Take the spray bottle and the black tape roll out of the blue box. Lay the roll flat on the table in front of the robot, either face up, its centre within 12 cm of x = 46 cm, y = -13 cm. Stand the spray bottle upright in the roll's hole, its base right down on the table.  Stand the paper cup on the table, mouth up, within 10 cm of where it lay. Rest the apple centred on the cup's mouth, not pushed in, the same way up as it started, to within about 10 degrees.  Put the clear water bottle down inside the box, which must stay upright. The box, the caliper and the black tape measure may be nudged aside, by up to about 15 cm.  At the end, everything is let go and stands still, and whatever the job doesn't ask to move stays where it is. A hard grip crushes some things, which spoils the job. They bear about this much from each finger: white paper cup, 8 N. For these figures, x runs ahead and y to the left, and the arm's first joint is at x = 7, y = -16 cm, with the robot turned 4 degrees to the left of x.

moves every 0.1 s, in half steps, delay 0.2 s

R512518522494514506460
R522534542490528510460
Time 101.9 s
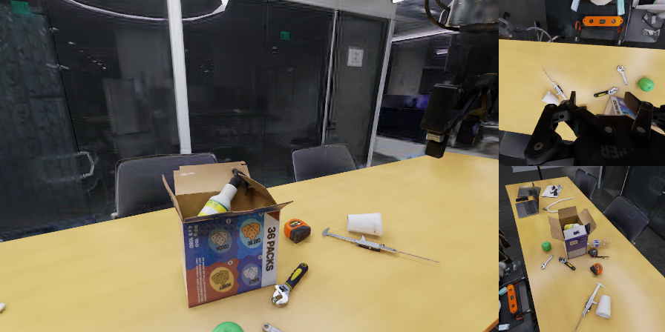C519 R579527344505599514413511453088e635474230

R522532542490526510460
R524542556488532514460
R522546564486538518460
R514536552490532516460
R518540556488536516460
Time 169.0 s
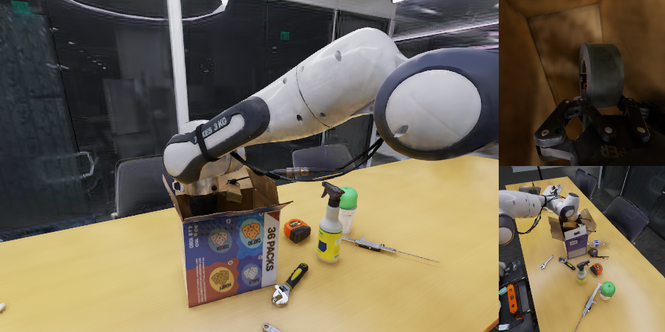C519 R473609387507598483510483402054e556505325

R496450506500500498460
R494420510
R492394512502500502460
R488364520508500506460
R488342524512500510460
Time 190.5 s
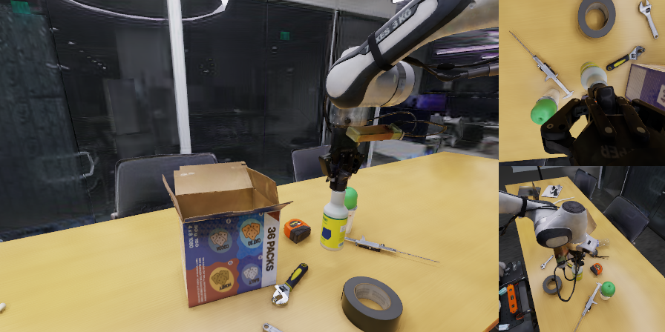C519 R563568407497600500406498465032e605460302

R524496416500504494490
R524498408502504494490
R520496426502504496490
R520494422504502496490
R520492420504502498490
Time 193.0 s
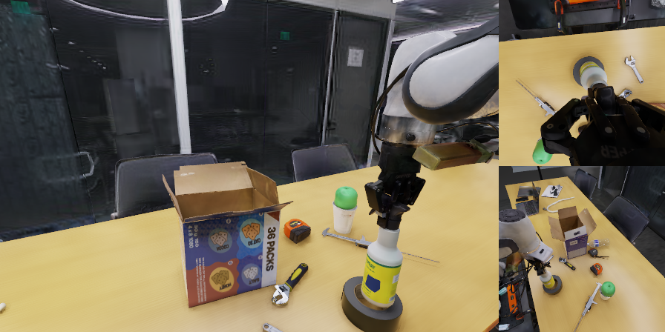C519 R574570364500600499406499466032e626457266

R496496504
R498498504
hold
hold
hold
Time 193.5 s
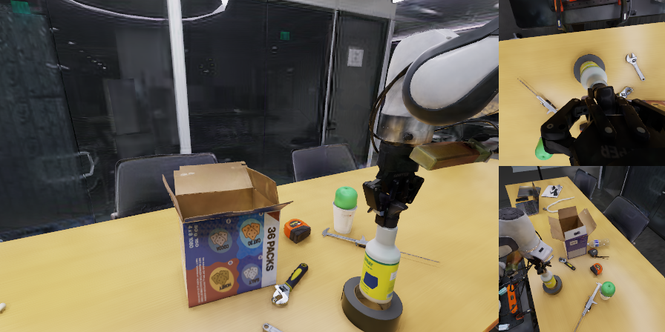C519 R573570364500600501406501467032e626457266

R498504504
R496508506
R494522506
R496538506
R498554504
R500562500
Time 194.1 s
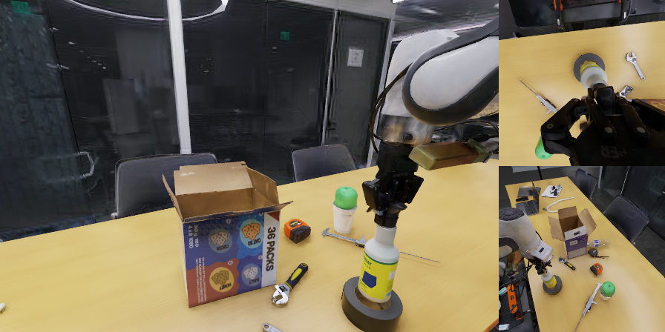C519 R573570365500600501406500467032e626457267

R500560498
R500544498
R502536498
R502530498
R502530498
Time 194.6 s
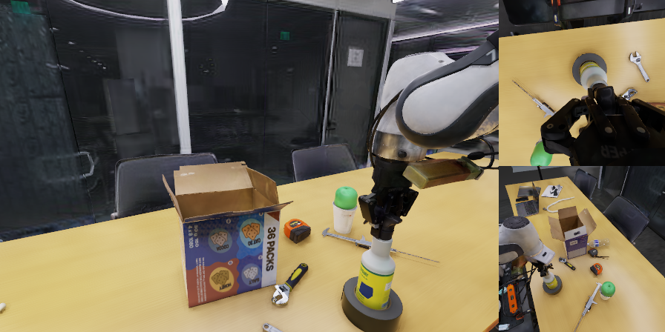C519 R572578365500600501406500467032e623456272

R502530498
R502532498
R502532498
R504530498
R504524498
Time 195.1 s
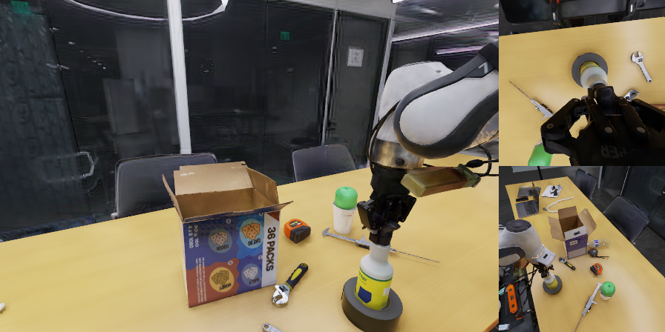C519 R572582365500600501406500467032e622456274

R504518498
R504512498
R502510498
R502508498
R502506498
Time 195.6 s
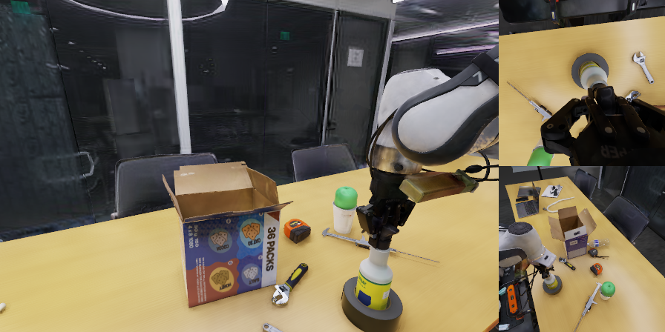C519 R572584365500600501406500467032e621456276

R502504498
hold
hold
hold
R502500500500498500540
R502498500500498500540
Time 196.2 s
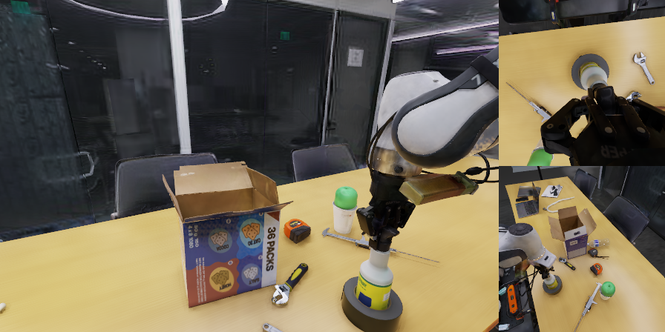C519 R572585365500600500406500467032e620456276

R502498500500498500540
R502498500500500500536
R500498500500500500527
R500498500500500500518
R500498500500500500509
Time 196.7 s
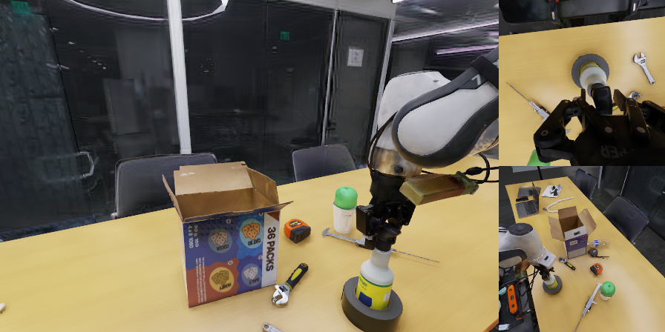C519 R572585365500600500406500467057e620456276

hold
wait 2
R500472500
R500446500
R500406500
R500374498
